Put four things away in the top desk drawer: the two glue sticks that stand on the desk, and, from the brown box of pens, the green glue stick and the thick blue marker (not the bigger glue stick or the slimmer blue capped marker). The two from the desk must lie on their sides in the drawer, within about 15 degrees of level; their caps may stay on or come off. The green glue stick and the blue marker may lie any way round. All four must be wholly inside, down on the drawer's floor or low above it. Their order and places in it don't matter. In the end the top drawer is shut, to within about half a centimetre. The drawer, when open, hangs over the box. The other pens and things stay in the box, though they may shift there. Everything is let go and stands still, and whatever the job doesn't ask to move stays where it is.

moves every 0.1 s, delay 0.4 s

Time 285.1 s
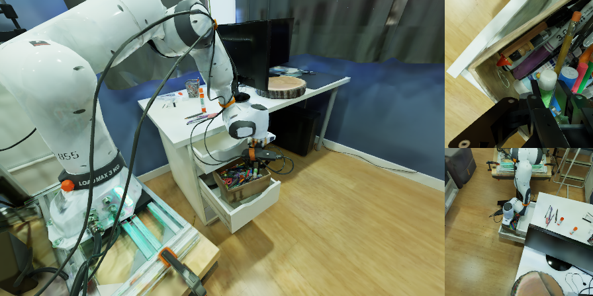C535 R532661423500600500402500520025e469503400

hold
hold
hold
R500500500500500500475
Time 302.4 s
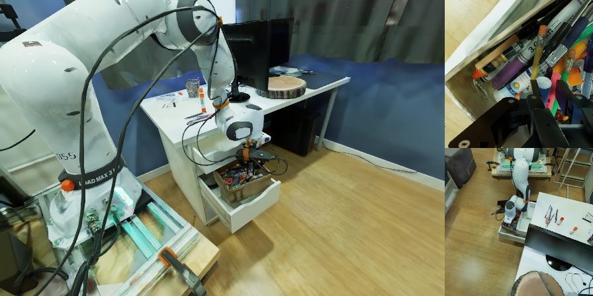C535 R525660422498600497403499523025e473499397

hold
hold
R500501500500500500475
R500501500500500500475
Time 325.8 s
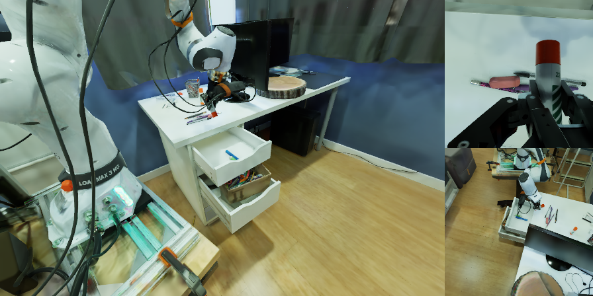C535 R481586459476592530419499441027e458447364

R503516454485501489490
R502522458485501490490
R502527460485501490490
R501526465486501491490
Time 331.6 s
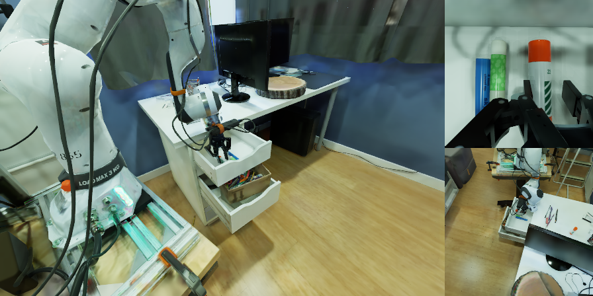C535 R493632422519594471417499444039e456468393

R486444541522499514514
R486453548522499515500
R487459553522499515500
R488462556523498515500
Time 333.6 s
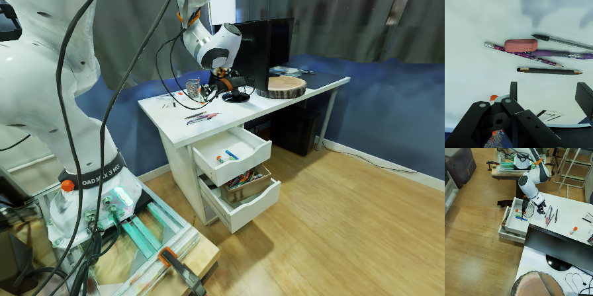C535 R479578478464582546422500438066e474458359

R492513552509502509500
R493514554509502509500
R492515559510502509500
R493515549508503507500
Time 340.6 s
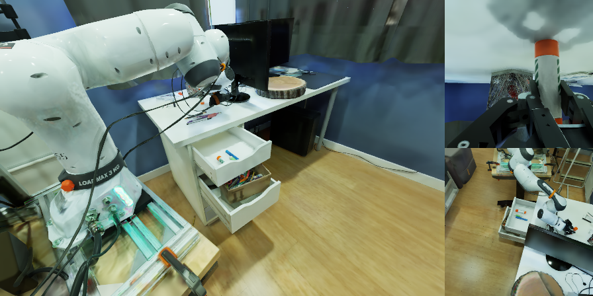C535 R458596542446551567422499438026e477513394

hold
hold
hold
hold
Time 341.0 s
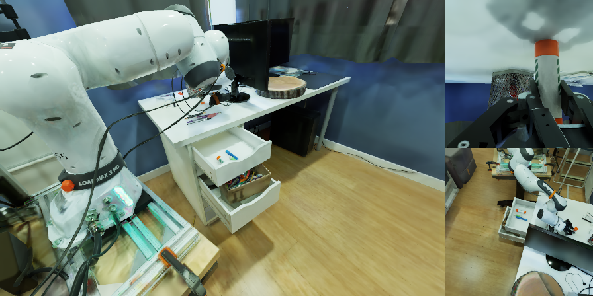C535 R459596542446551567422499438026e477512394

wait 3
R505479492
R510456485
R517453473497500497490
R521454460493500494490
R522463450490500492490
R514476456491499493490
R514489452489499492490
R515498448487500491490
R518501443486500490490
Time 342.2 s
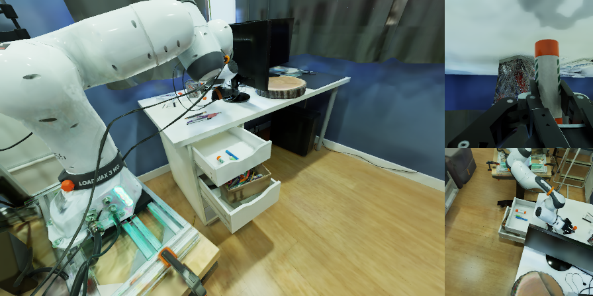C535 R465584538448552567421500439026e480505389

R515499451488500492490
R518497449487500491490
R519497446487500491490
R521498442485500490490
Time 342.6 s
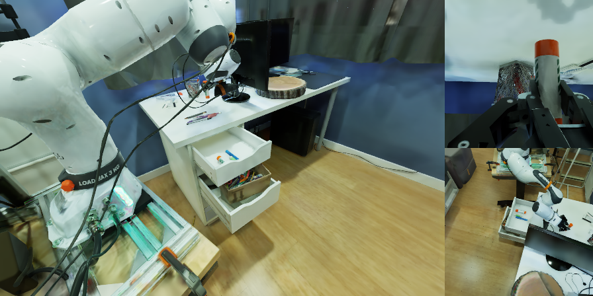C535 R470583528451561563421500439026e482494384

R516496449488500492490
R517496447487501492490
R518496445487501491490
R521498440485501490490
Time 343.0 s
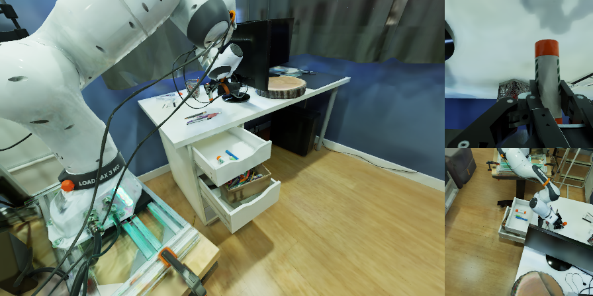C535 R476585517456570557421500439026e481485380

R517497448487501492490
R517496447487501492490
R518496445487501492490
R521497441486501491490
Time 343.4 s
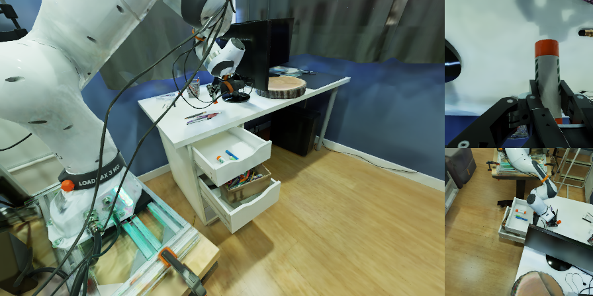C535 R482585507462578550420500440026e479477377

R517496449488501492490
R517495448488501492490
R517495446488502492490
R520497441486502491490
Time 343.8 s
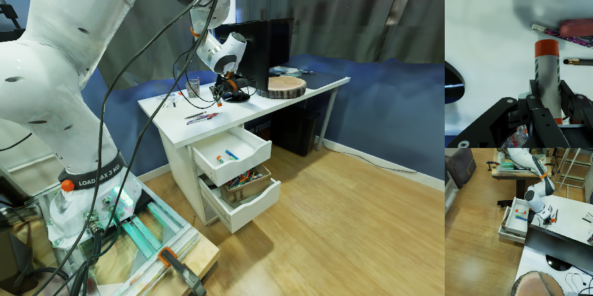C535 R488586496468585542420499440026e476470375

R515496450488502493490
R516496449488502492490
R516496448488502492490
R518497444487502491490
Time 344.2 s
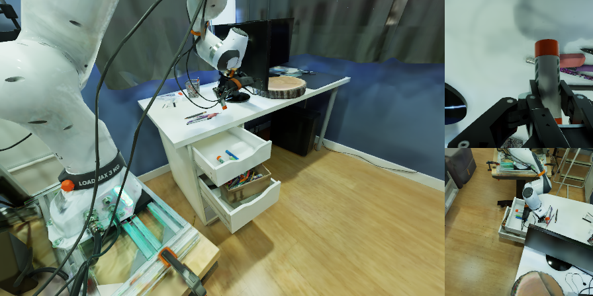C535 R494587485474590534420500440026e473464373

R513495452489502493490
R514498452488502492490
R515501450486502491490
R517505447485502490490
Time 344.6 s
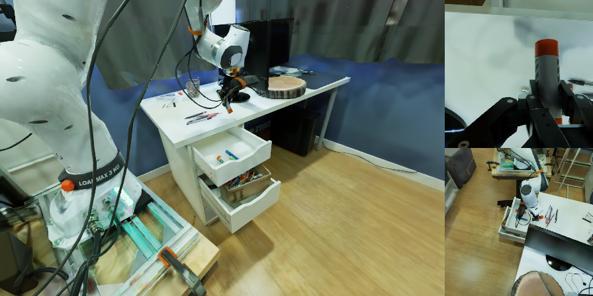C535 R500588474481595525419499441026e470460371

R511502456488502492490
R511507458488502492490
R511512457486503491490
R512516456485503490490
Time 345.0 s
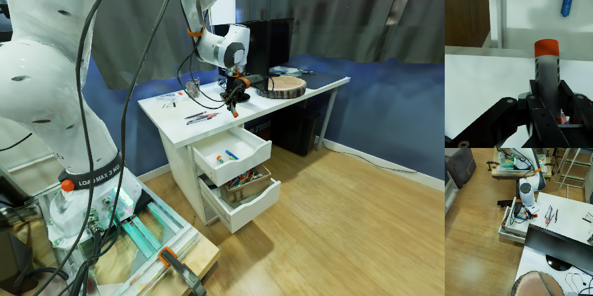C535 R507591463489598514419500441026e467457371

R511522459484503490490
R511528463484503490490
R510531467485503490490
R509537473485503490490
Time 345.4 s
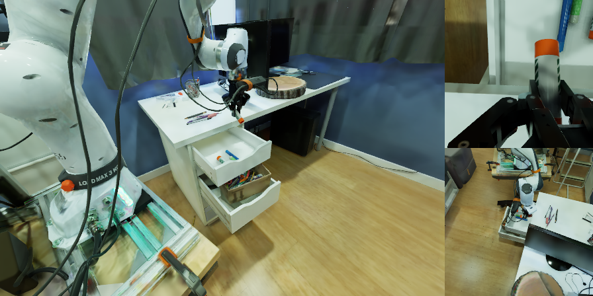C535 R512596453499600502419500442026e464457374

R509541478485503491490
R510543481485503491490
R510546485486503492490
R510547488488503492490
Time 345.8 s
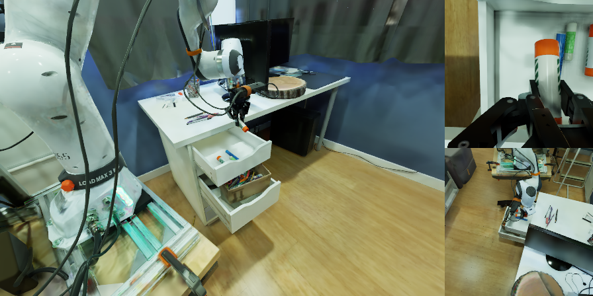C535 R515605444510598486418500442026e463461380

R509542491491503494490
R507539493494503496490
R506535494496503498490
R505530495498503499490
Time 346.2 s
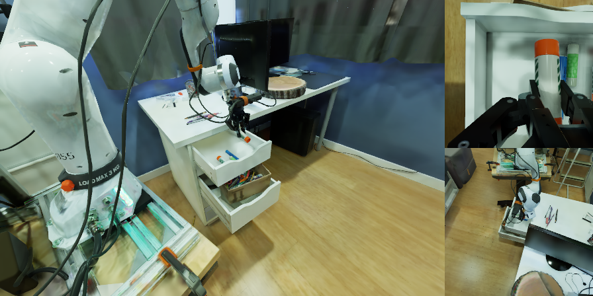C535 R516618440519594472418500443026e463469389

R505520496
R504516497
R503514497
R502513497
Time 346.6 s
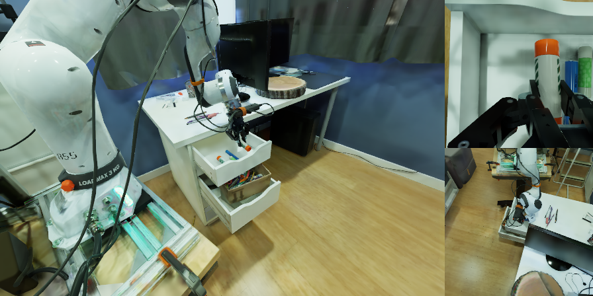C535 R517630439522592468418499443026e464478395

R501512497
R501511497
R501511497
R501510498
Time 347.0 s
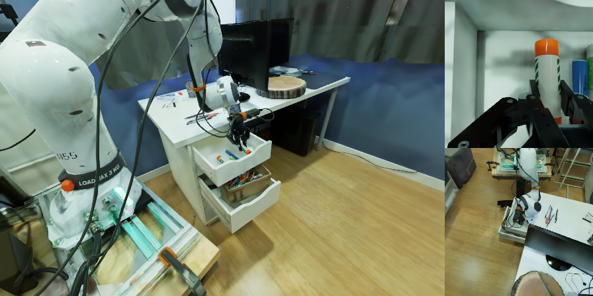C535 R518635439522592467417499444026e465483397

R501511498
R501508498501501500514
R502505498501501500513
R502502498502501500513
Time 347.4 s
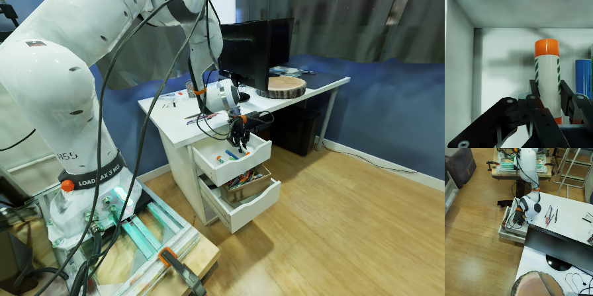C535 R518638438522591466417499444026e465486398

R501501498502502500506
R501500497
R500501497
R500501497
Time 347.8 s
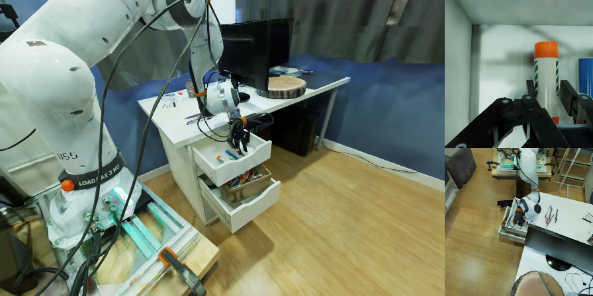C535 R518640439522591466418499443040e466487399

R498501497
R497500497
R496500497
R496499498
